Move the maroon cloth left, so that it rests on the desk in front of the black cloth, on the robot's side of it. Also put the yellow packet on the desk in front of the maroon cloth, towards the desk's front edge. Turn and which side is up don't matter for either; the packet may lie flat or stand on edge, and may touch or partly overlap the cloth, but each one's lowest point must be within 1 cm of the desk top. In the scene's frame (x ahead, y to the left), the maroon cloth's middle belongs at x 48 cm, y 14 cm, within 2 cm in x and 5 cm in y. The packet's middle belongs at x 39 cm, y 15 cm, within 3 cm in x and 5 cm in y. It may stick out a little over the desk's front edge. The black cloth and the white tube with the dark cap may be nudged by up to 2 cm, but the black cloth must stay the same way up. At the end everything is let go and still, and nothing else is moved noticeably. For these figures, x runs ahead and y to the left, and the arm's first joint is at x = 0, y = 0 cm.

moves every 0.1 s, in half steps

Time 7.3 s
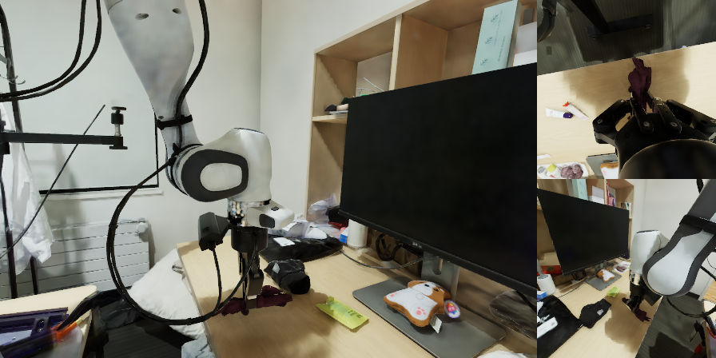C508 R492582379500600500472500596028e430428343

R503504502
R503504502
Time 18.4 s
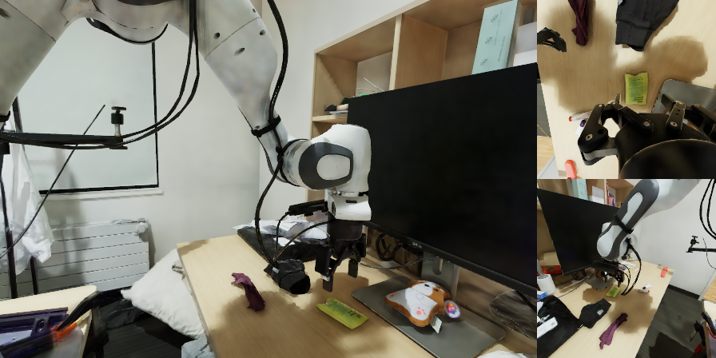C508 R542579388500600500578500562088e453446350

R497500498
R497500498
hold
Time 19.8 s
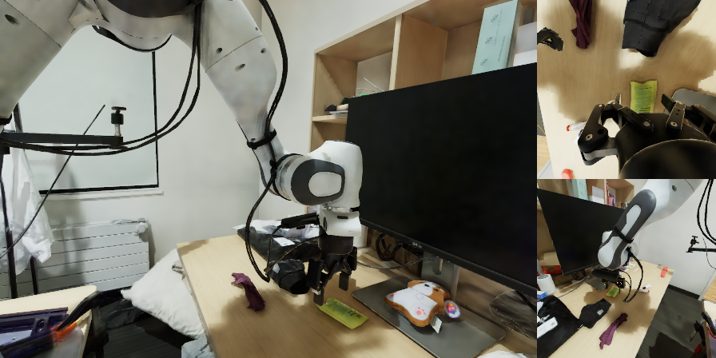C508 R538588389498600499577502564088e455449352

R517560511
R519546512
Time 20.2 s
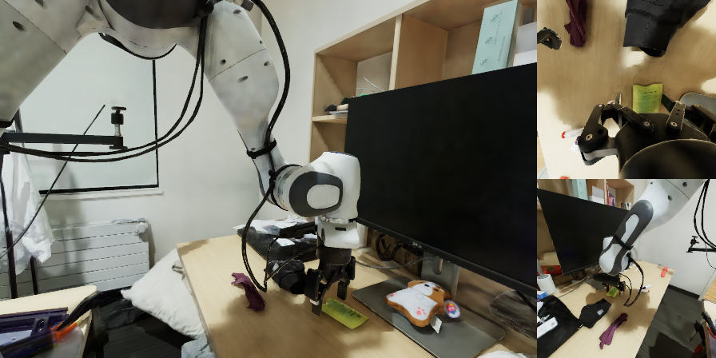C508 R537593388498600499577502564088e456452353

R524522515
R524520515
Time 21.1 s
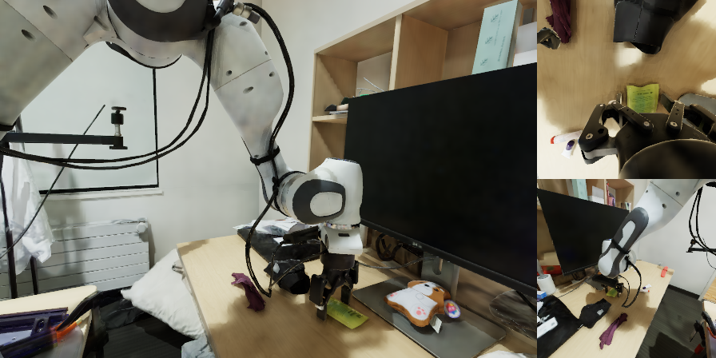C508 R540596390500600500577500564080e458455354

R499496502500500500483
R496498500500500500493
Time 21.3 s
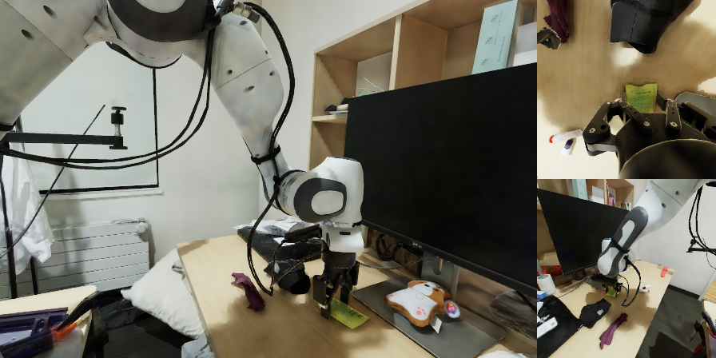C508 R541595390500600500577500564068e458455354

R489496495
R489496495
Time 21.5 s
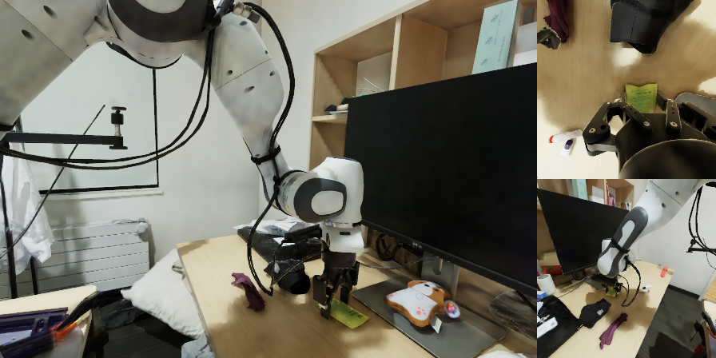C508 R541596390500600500577500564068e458455354

R489496495
R489496495
R489496495
R489496495
R489496495
R489496495499500502484
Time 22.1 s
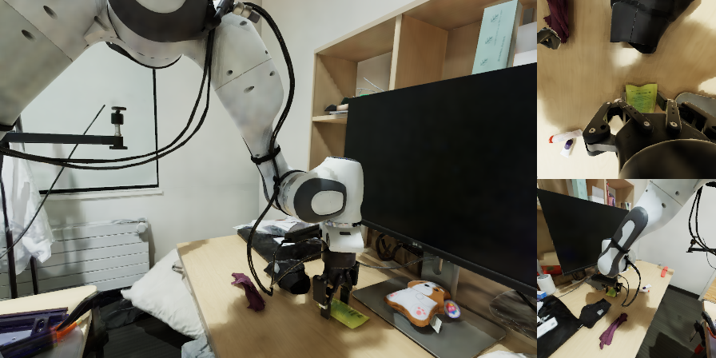C508 R541595390500600500577500564067e458455354

R489494495499500502484
R490492496499500502460
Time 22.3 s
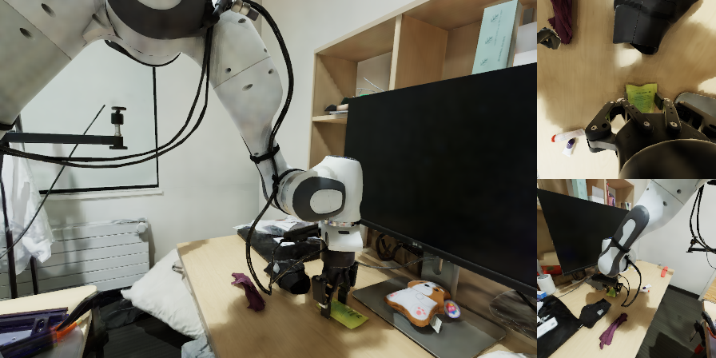C508 R540595390500600500577500564059e458454354

R497494498500500500468
R498492499500500500460
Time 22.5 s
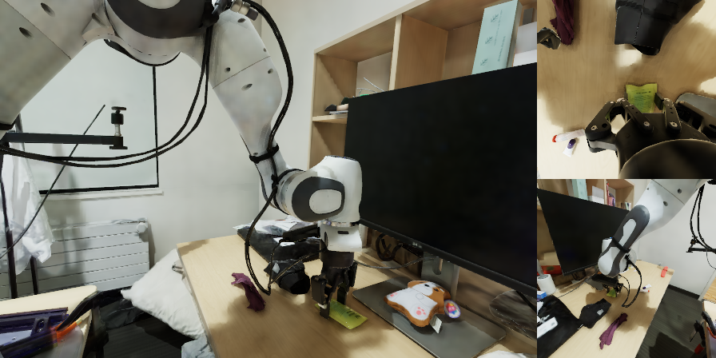C508 R540595390500600500577500564059e458454354

R500490500500500500460
R500478500500500500460
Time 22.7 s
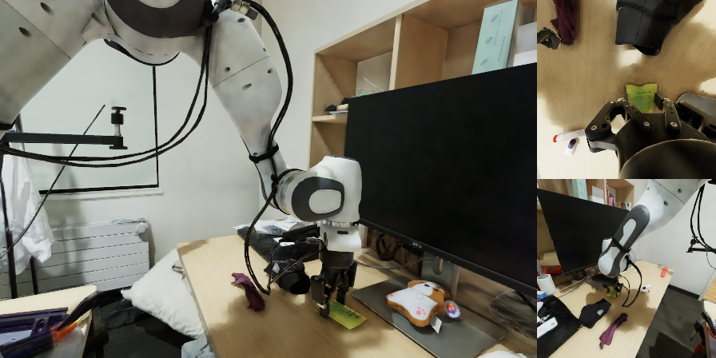C508 R539595390500600500577500564059e458454354

R500466500
R494446501
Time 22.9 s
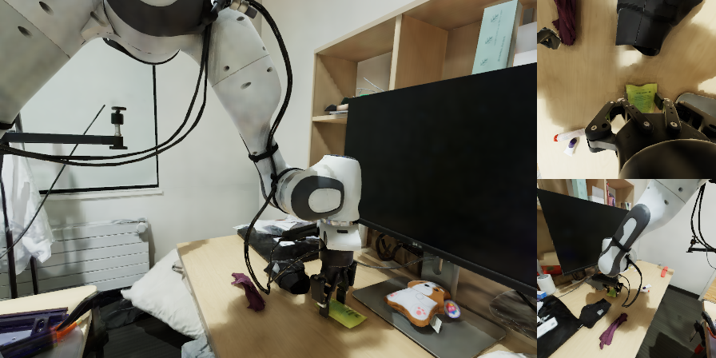C508 R539594390500600500577500564059e457453353

R489430503
R483426501
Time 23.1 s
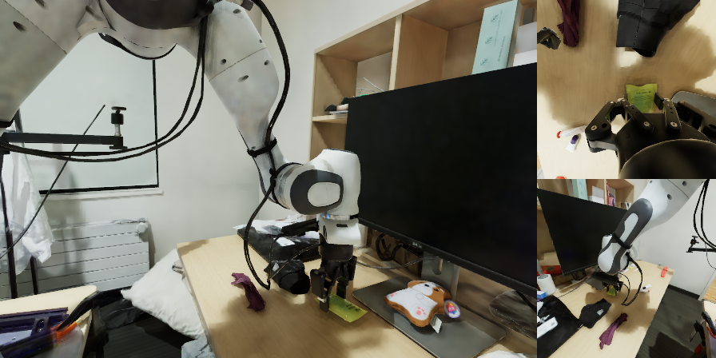C508 R539590390501600501577499564059e456451353

R479430499
R482448496
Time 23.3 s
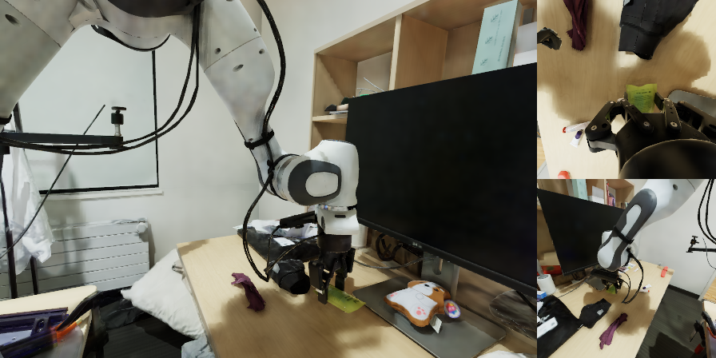C508 R538586391501600501576499565059e453448352

R487466494
R492480495
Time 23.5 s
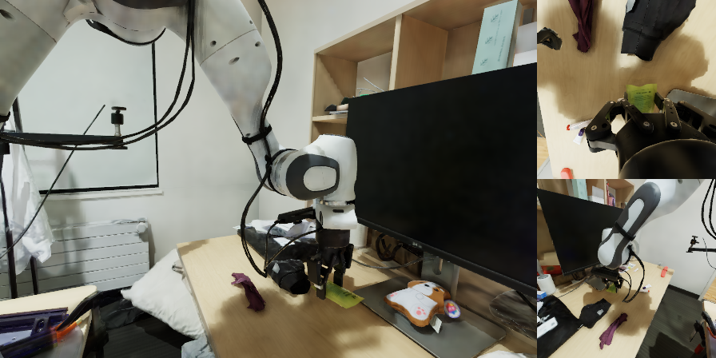C508 R537584391501600501576499565059e452446352

R496488495
R499490497
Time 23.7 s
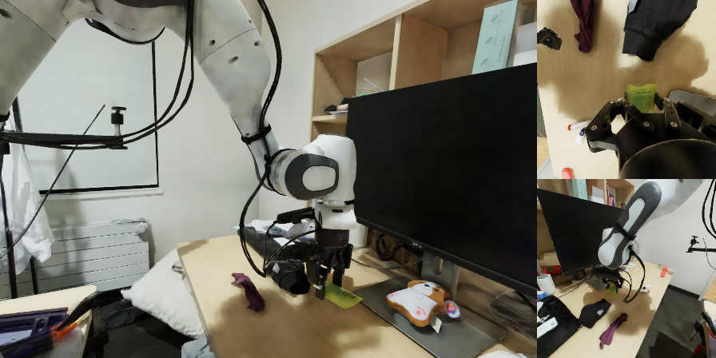C508 R537584390501600501576499565059e452446352

R501488498
R503488499
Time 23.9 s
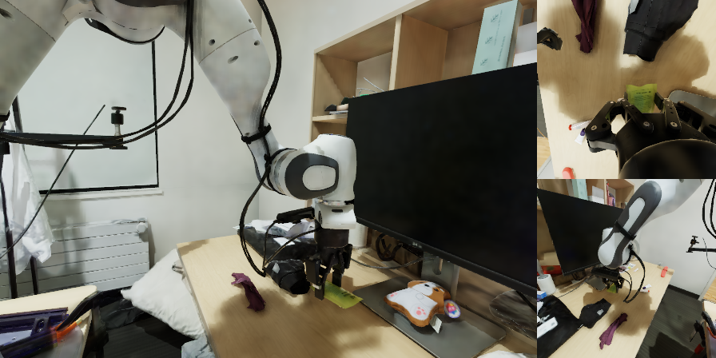C508 R536584390500600500576500565059e452446351

R503488499
R504492500
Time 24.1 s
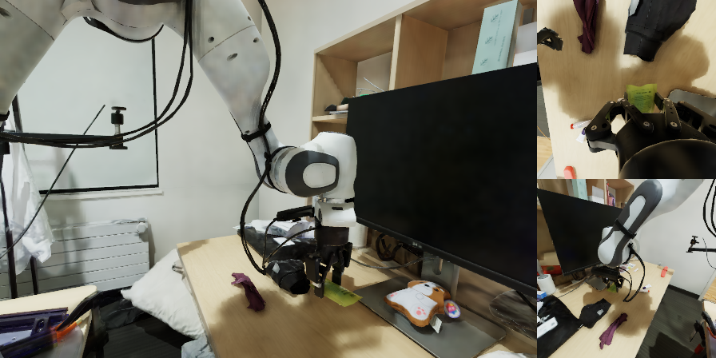C508 R536583390500600500577500564059e451445351

R504498500
R504502500
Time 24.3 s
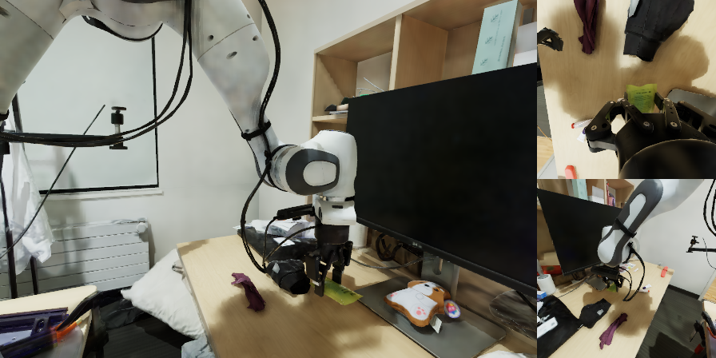C508 R536582390500600500577500564059e451445351

R504504500
R504504500
R504504500
R504504500
R504506500
R503506499
R503506499
R503506499
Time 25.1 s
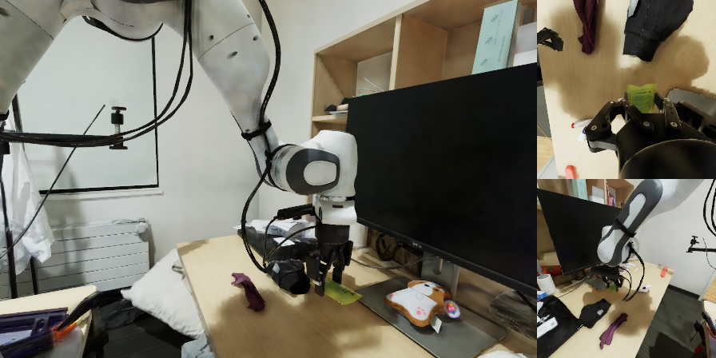C508 R536582390500600500577500564059e451445351

R503504499
R503504499
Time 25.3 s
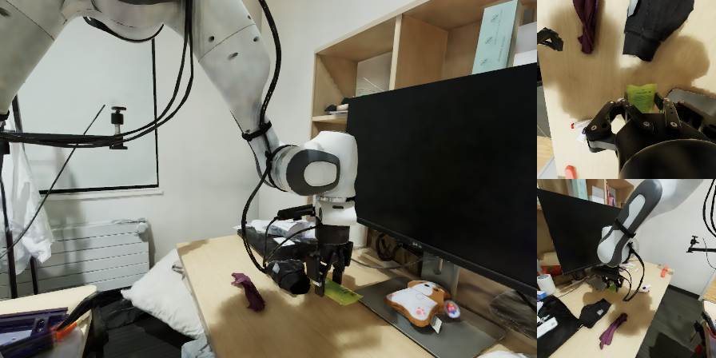C508 R536582390500600500577500564059e451446351

hold
hold
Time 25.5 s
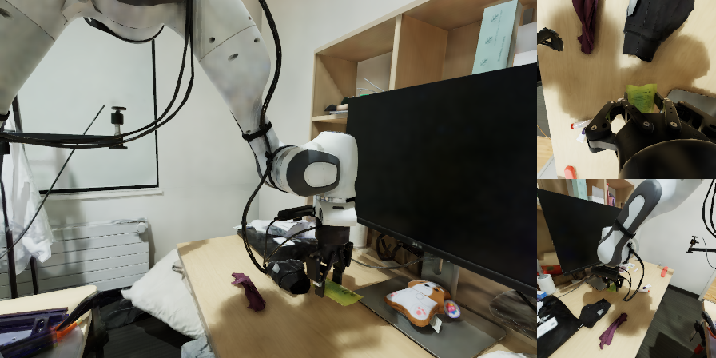C508 R537583390499600500577500564059e452446351

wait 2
R481488500498502499490
R460480501498504499490
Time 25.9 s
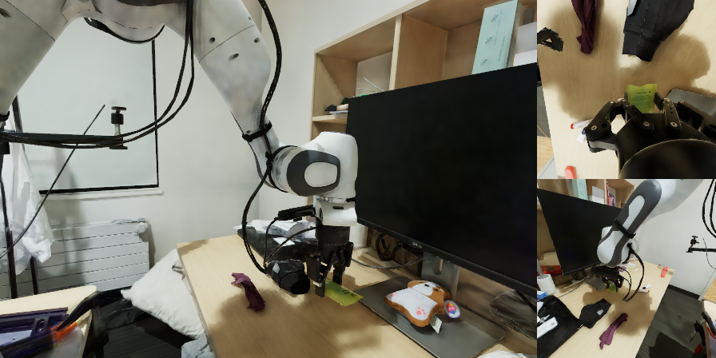C508 R536583391500600500577500564059e451446352

R432468503500506500490
R410458500500508500490
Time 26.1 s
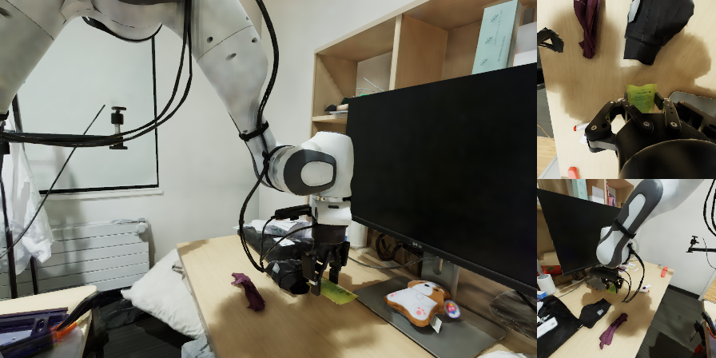C508 R533582392499600499578501562059e450444352

R396452496501508498490
R391450493502508497490
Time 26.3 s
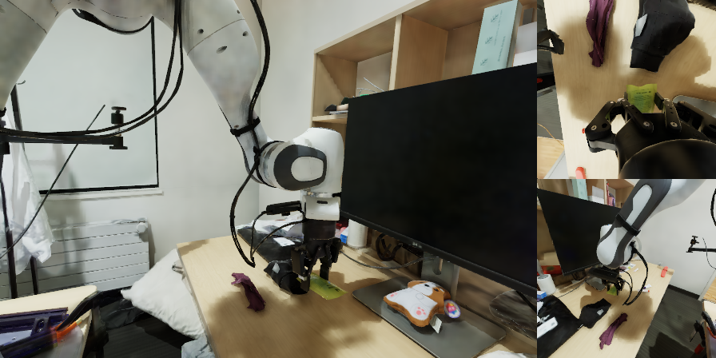C508 R527580393498600499579502561059e447441352

R388458491502510497490
R386466490500510496490
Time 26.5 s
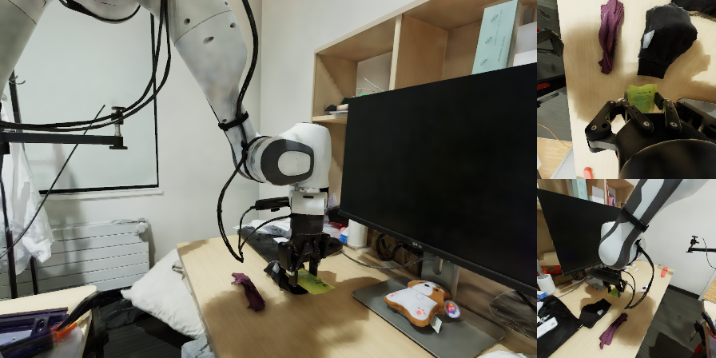C508 R520578393498600499581502559059e442438351

R386474490500510496490
R386480490501510494490
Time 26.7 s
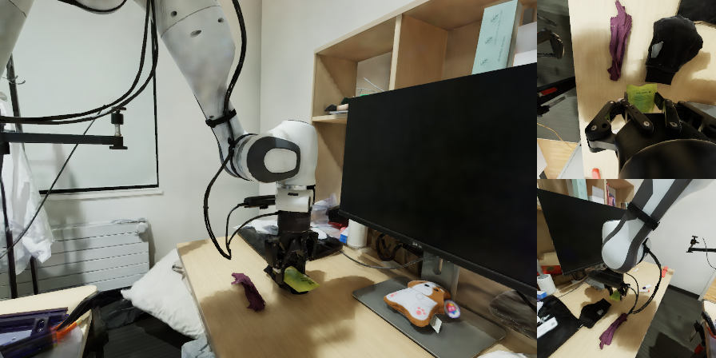C508 R513577394498600499582503557059e438435350

R388484491503510495490
R389484489503510495490
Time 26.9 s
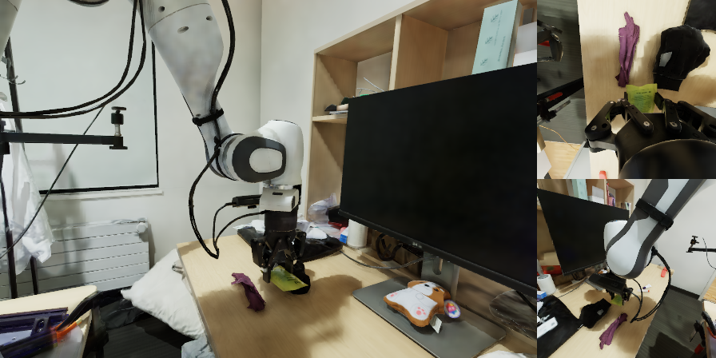C508 R506577394498600499584502555059e435432350

R390484491503510495490
R389484492503510495490
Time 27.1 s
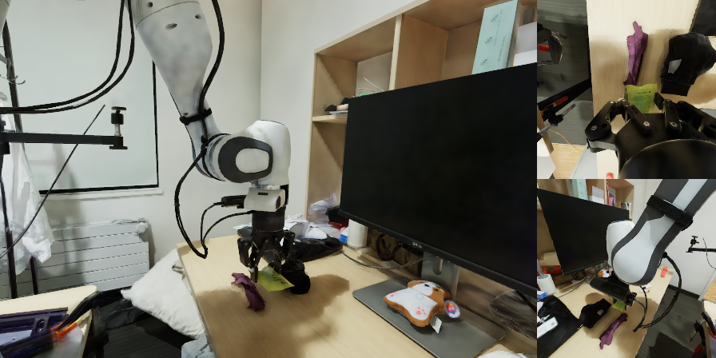C508 R499578394498600499585502553059e432430349

R390486495503512495490
R391488498503512495490
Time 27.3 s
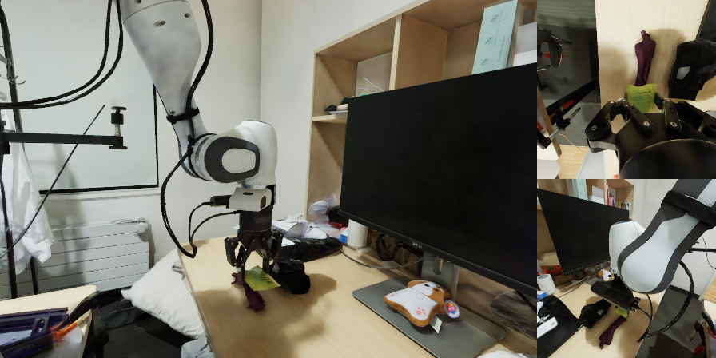C508 R492578395498600498587502550059e428429348

R394494504503510495490
R397500511503508495490
